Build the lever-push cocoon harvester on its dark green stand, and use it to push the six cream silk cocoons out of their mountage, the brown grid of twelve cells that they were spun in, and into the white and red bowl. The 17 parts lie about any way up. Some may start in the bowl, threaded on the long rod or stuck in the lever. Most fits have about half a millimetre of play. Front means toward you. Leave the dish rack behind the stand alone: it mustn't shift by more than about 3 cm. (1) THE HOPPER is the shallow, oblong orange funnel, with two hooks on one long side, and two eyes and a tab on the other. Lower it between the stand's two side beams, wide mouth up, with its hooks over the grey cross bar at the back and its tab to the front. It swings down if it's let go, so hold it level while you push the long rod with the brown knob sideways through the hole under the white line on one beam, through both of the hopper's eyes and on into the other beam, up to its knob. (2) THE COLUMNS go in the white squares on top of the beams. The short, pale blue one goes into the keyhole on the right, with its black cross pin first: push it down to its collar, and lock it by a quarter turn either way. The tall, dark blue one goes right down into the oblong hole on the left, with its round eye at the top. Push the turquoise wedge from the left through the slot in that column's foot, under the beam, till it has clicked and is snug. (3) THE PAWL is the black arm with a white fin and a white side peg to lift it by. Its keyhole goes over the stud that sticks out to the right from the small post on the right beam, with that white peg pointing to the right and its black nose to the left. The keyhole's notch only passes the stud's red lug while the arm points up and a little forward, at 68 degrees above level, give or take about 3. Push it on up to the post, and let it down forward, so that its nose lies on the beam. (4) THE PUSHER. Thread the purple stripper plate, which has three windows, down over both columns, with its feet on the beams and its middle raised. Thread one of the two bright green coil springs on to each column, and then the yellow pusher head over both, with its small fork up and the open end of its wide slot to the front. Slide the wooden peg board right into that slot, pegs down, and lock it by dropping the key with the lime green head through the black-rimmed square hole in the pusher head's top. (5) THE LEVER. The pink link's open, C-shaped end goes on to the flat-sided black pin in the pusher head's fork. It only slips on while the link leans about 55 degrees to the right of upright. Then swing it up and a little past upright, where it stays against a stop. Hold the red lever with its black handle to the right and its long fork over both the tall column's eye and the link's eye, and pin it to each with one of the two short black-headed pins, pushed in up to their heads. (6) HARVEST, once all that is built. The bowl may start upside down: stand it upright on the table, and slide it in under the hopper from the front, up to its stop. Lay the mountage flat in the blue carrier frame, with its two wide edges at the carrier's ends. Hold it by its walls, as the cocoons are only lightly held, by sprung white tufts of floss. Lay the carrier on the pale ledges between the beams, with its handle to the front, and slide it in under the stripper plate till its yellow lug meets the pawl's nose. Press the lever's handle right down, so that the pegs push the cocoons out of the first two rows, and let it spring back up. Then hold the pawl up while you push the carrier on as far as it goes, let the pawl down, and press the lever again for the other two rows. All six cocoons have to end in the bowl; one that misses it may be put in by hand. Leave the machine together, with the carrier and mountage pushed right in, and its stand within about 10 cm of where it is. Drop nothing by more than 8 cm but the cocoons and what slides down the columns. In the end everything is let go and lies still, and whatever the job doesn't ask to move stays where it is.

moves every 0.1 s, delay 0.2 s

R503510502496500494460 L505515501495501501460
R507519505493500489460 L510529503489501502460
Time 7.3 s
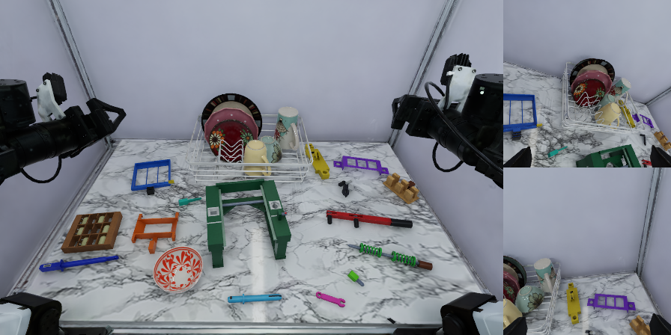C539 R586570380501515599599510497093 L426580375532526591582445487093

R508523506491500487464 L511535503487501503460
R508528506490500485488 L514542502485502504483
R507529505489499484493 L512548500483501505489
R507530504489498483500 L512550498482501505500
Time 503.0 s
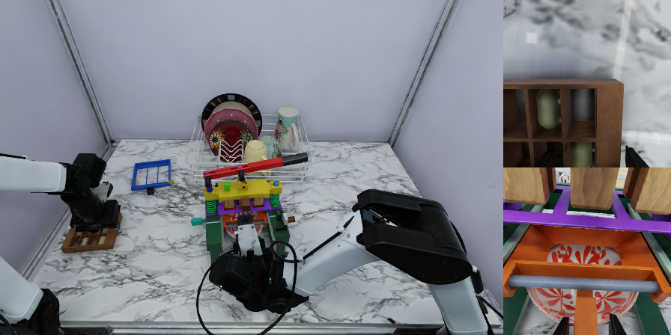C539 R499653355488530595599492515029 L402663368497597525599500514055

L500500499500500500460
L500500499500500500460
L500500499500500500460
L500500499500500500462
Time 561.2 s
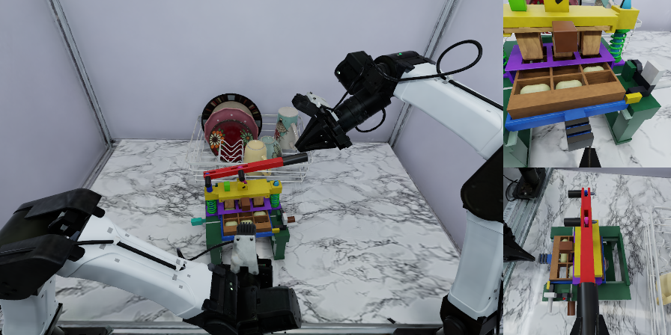C539 R527595373424565491487499599009 L502639338514532594599490489000

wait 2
R501505502
R502510505
R503514505
R504515505
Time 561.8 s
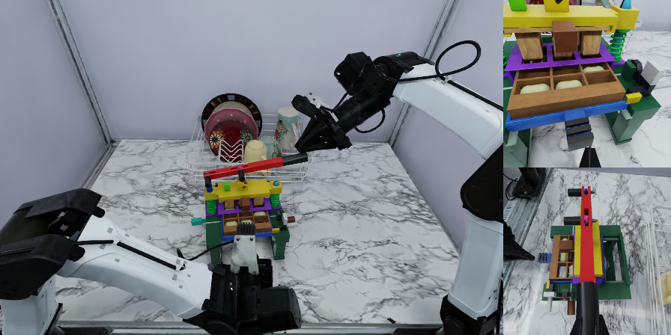C539 R527597373425565490487500599009 L502639338514532594599490489000

R504516505
R505517504
R505516503
R505514502503501502500
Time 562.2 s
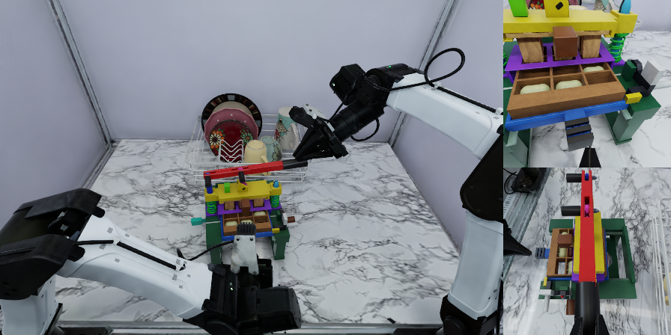C539 R527603373425566488485501599009 L502639338514532594599490488000

R505512502503501502500
R504513502503501502500
R503512502
R502511501
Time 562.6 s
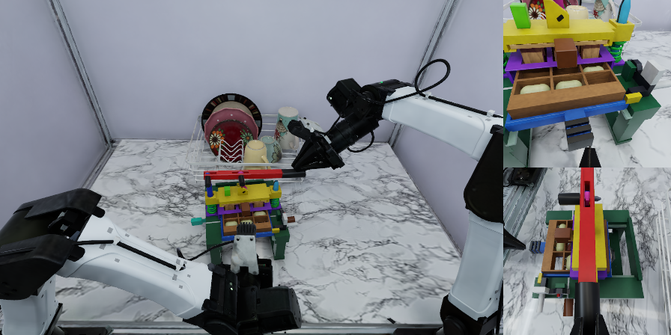C539 R527611373425565488485501599009 L502639338514532594599490488000

R501507500
R502505500
R503506500
R503509500
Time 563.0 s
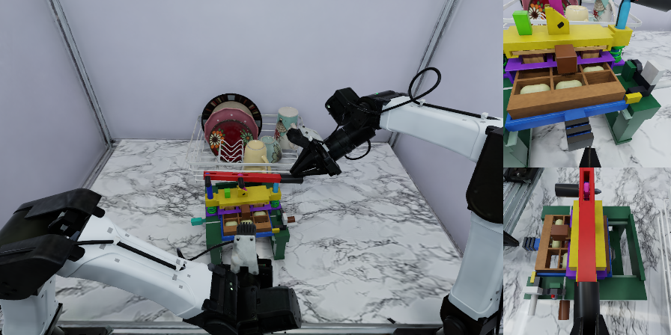C539 R527615374424564489484498599009 L502639338514532594599490488000

R503510500
R502513500498501498500
R502516499497502497500
R503517499496502496500
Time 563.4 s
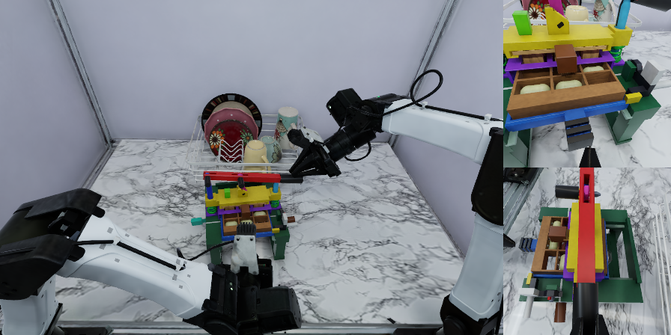C539 R526615374422562491484495599009 L502639338514532594599490488000

R503517499496502496500
R503517499496502495500
R503517499496502495500
R503517499496502495500
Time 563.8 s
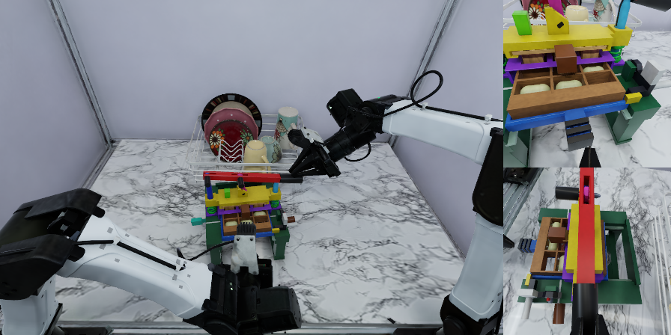C539 R526615374422562491484495599009 L502639338514532594599490488000

R503517499496502495500
R503517499496502495500
R503517499496502495500
R503517499496502495500
R506507500496502495500
R508497501496503495500
R509489501496503495500
R509481501496503496500
R509476501497502496500
R509474501497502497500
R506474499497502497500
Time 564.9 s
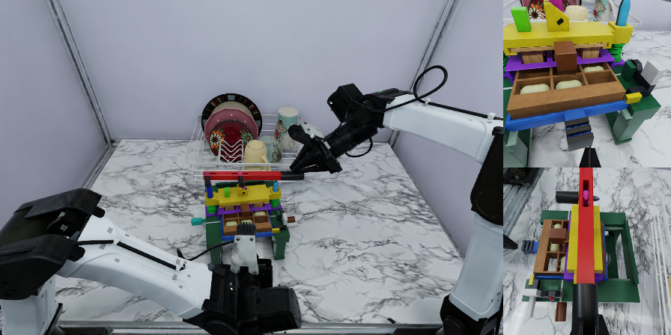C539 R527611374423563490484496599009 L502639338514532594599490488000

R504474497497501497500
R503473496497501498500
R503473497496502498500
R503475488498501496500
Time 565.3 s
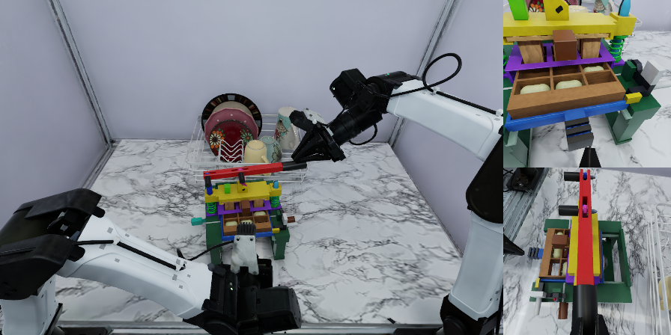C539 R526603374423563491484496599009 L502639338514532594599490488000

R503477480500501495500
R507485466505501492500
R512488457509501491500
R517486451513502492500
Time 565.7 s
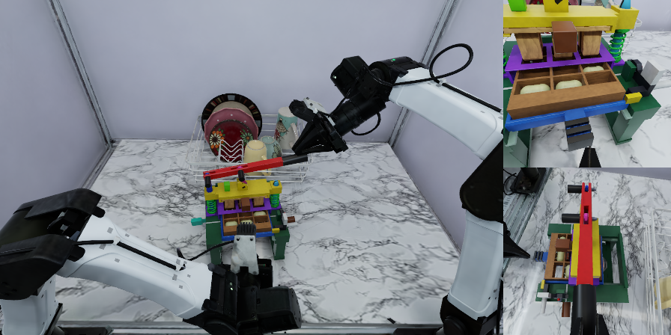C539 R526598373425566490483496599009 L502639338514532594599490488000

R521490455518503492500
R520499462521503493500
R517504473519504493500
R515512481521505494500
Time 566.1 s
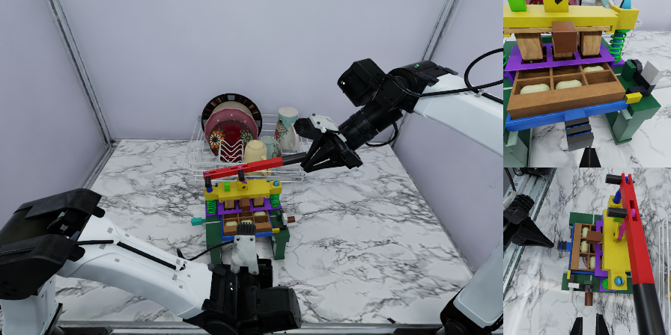C539 R530598356432573495480488597009 L502639338514532594599490488000

R514516487524506495500
R512516492521506497500
R509516498523507499500
R505517506525508501500
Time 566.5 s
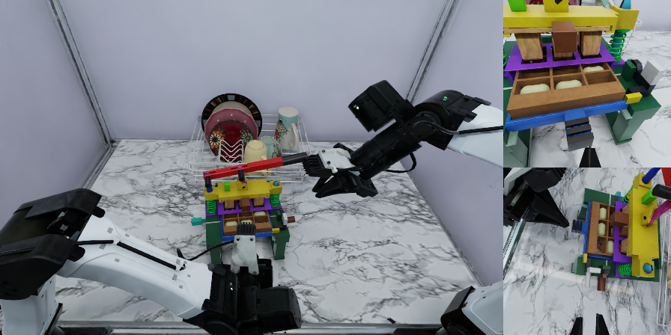C539 R535606345439579507476474594009 L502639338514532594599490488000

R503519507522508501500
R500518510523509503500
R496511516523509506500
R495511516522509506500
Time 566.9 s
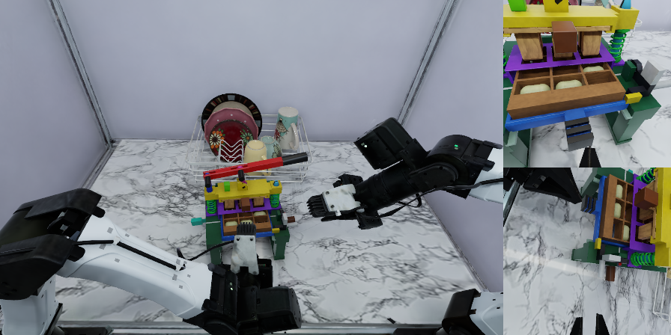C539 R538617340444580521475459588009 L502639338514532594599490488000

R494502517518509507500
R492496518517509508500
R492493517516509509500
R493494514514508509500
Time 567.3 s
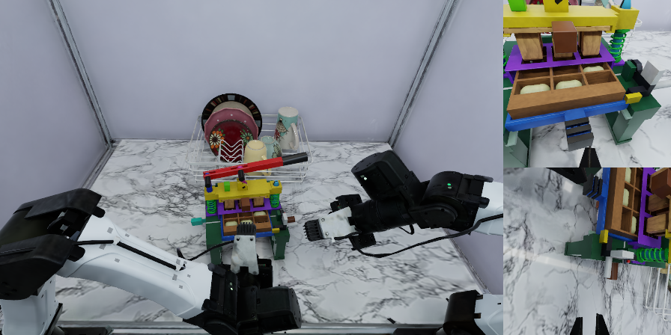C539 R538626341445576534477447581009 L502639338514532594599490488000

R493492513513507508500
R493490514512507509500
R493489513511507508500
R494491512510507508500
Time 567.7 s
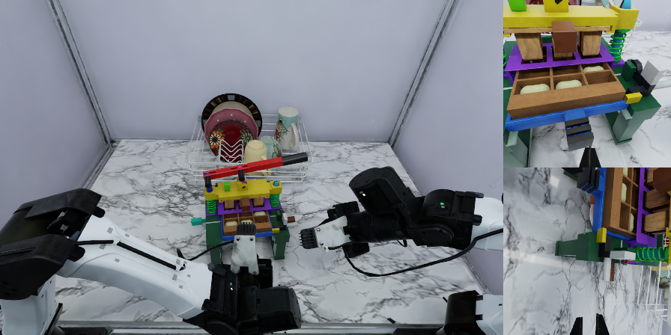C539 R537630342445571543480439576009 L502639338514532594599490488000

R494490511510507508500
R495489510508506508500
R497487510506505507500
R497484510505505507500
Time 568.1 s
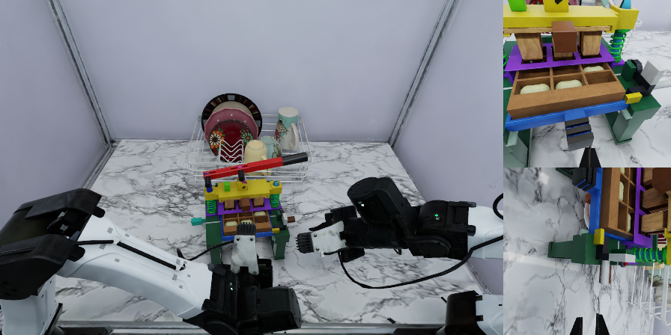C539 R536632343444568548482433572009 L502639338514532594599490488000

R497484508504505507500
R498486508503505506500
R499487507503504506500
R499488506503504505500
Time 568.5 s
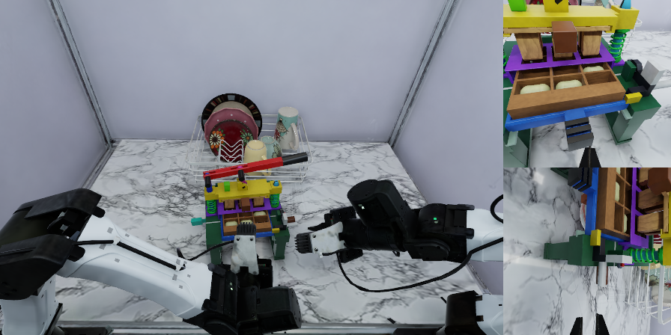C539 R536632344444565551484431571009 L502639338514532594599490488000

R499490504502503504500
R500495503
hold
hold
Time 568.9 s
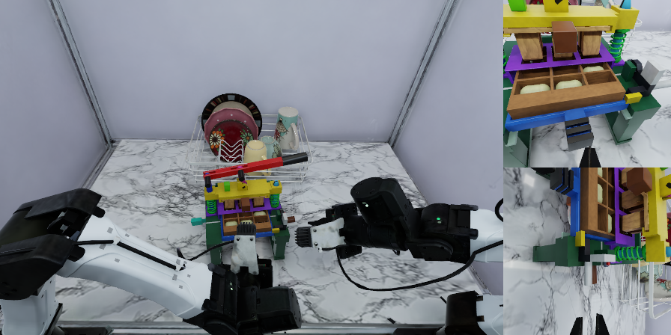C539 R535629345443562554489429570009 L502639338514532594599490488000

hold
hold
R494508508501500500525
R489514514501501500525
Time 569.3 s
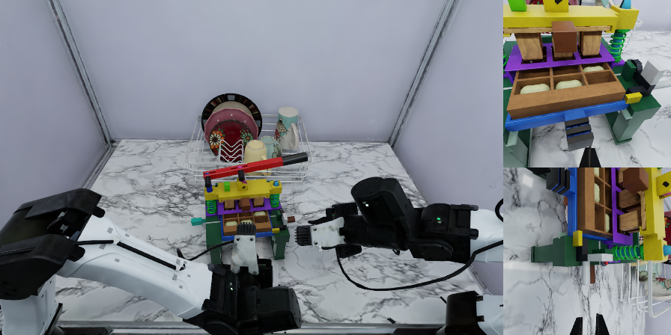C539 R535629345443561554490429570009 L502639338514532594599490488000

R488515515501501500516
R489517514
R490511514
R490510514
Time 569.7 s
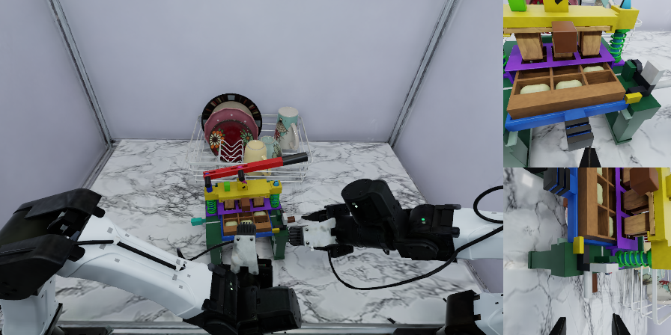C539 R532632348443562554490429570034 L502639338514532594599490488000

R491511512
R492509510
R493507509
R494505507
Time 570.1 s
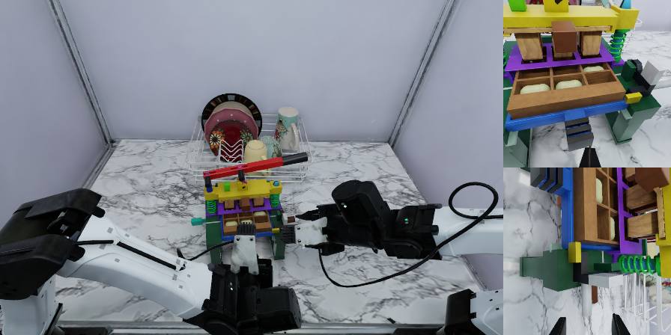C539 R530635351444561556492429570034 L502639338514532594599490488000

R494505507
R494505507
R494505506
R495503505
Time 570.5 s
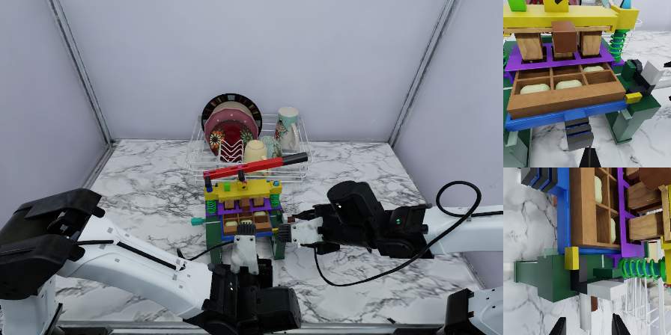C539 R528637353444561556492429570034 L502639338514532594599490488000

R495500503
R496499503
R497500502
R497500502
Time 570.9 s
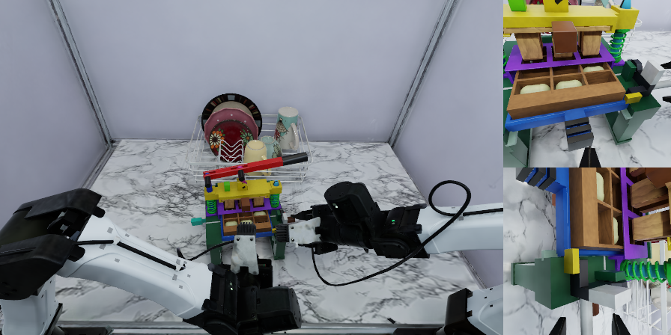C539 R528638354444561556493429570034 L502639338514532594599490488000

R497501502
R497500502
R497499501
R497496501
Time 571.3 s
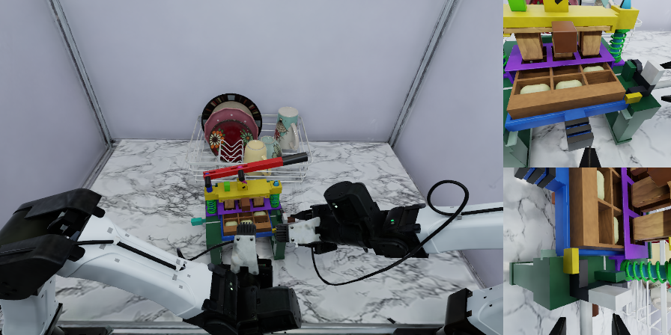C539 R528639354444561556491429569034 L502639338514532594599490488000

R497495501
R498496501
R499498501
hold
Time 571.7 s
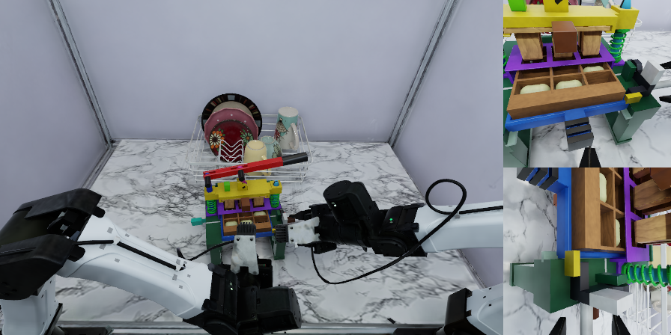C539 R527638354443561555491428569034 L502639338514532594599490488000

hold
R500500500501501500466
R500500500501500500466
R500500500501500500482
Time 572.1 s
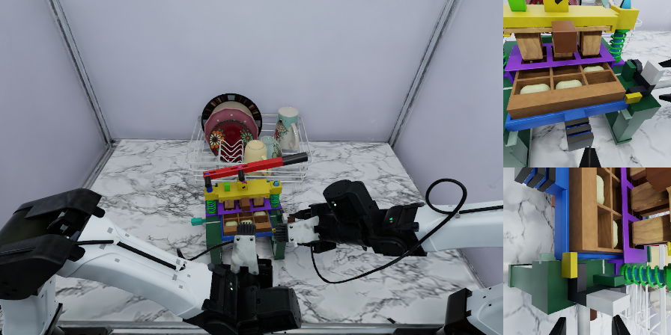C539 R527638354443561555491428569026 L502639338514532594599490488000

R501500501501501500492
R500500500501501500492
R501500500501501500492
hold
R502500501
R501500501
R501500501
R501500501
R501500501
R502500501
R502500501
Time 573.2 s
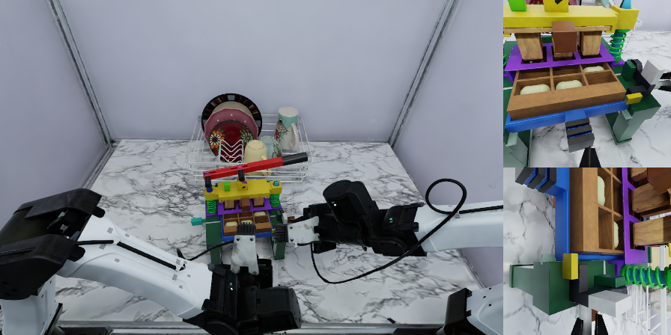C539 R527638354443561555490428569008 L502639338514532594599490488000

R501499501
R501499501
R501499501
hold
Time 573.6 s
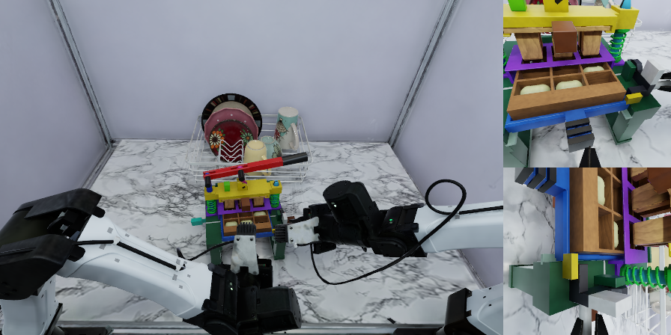C539 R527638354443560556491428569008 L502639338514532594599490488000

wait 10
R502498502493500499492
R502497502487501499492
R501495501481500498492
R501494501477500498492
R501494501476500498492
R501494500475500498492
R501494501475500498492
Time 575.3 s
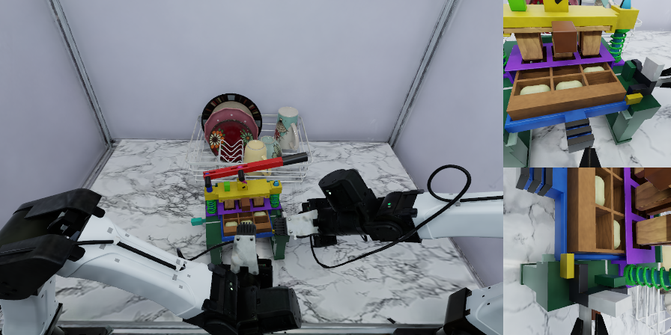C539 R527637354445570546489439578008 L502639338514532594599490488000

R502494501475500498492
R501494501475500499492
R502495501475500499492
R502496500481500500492
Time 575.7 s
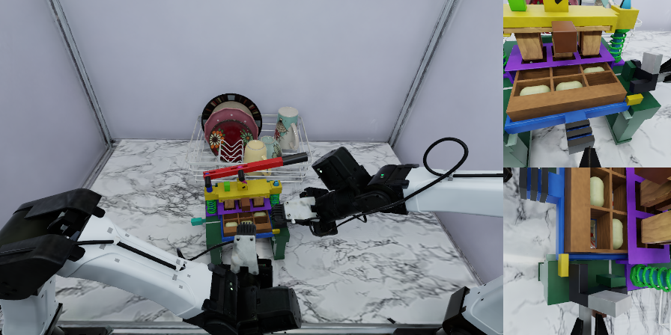C539 R527635354448580530487458590008 L502639338514532594599490488000

R502497500487500500492
R502499500492500501492
R502499500494500501492
R502499500494500501492
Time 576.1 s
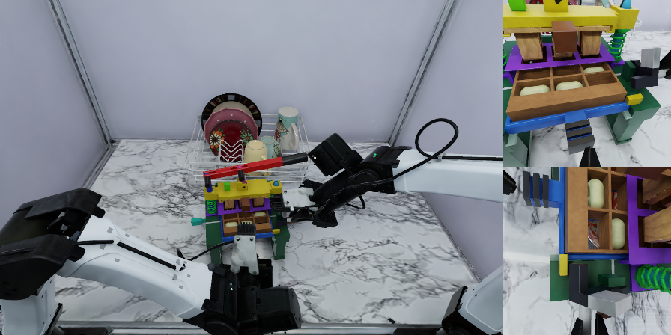C539 R527634354449584518487471595008 L502639338514532594599490488000

R502499500495500501492
R502499500496500501492
hold
hold
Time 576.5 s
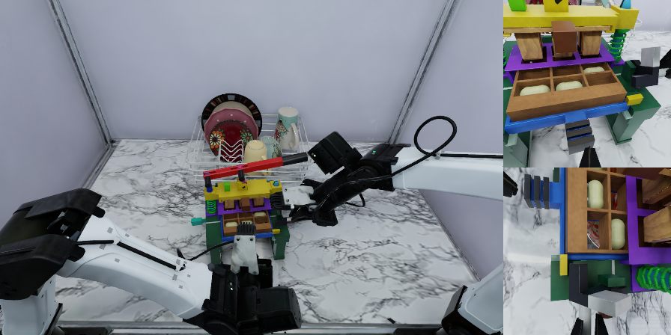C539 R527634355449584516487474596008 L502639338514532594599490488000

hold
hold
hold
hold
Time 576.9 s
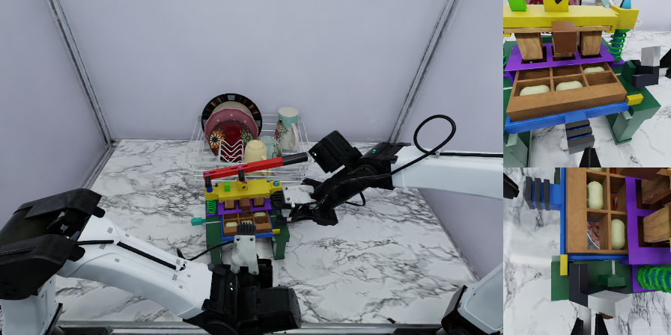C539 R527634355448584514487476596008 L502639338514532594599490488000

L498501502
L497501505
L497501505499499500500
L497499506
L497497508
L497497511
L497497512
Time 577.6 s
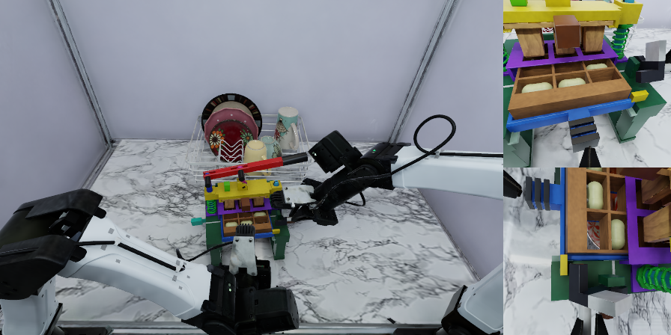C539 R527634355448584514487476596008 L501641338514532594599492488000

L499495511
L500493511499499497500
L500492512500499497500
L499491512500499497500
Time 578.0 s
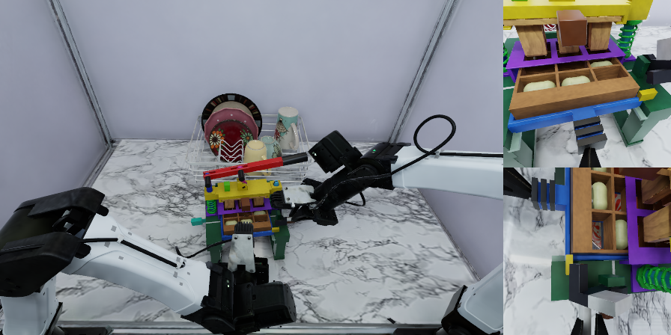C539 R527634355448584514487476596008 L500642340513533594599493489000

L499491513500499497500
L499491513500499497500
L500490511500500496500
L500489512500500496500
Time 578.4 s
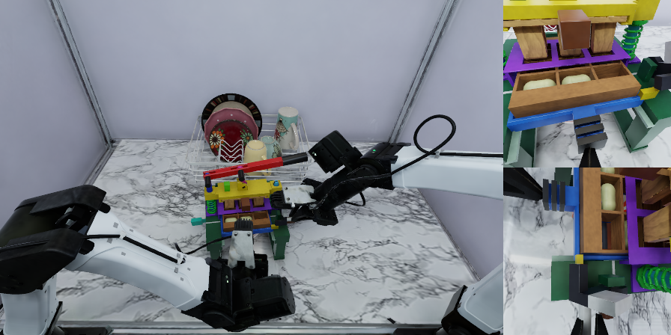C539 R527634355448584514487476596008 L500643342512533594599493490000

L500489512500500496500
L501487512500500496500
L501488512500500496500
L500488512500500496500
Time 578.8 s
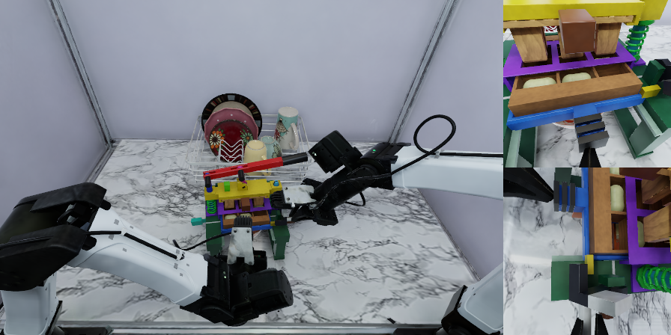C539 R527634355448584514487476596008 L499643345512534593599494490000

L501488511500500496500
L500488512500500496500
L500487513500500495500
L500488511500500495500
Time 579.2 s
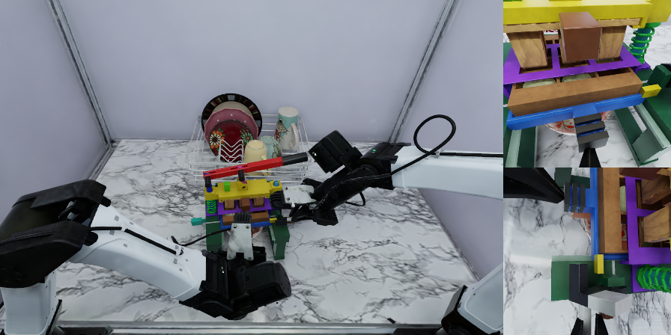C539 R527634355448584514487476596008 L499643347512534593599494490000

L501487512501499495500
L501487512501499495500
L501488512501500496500
L501488513501500496500
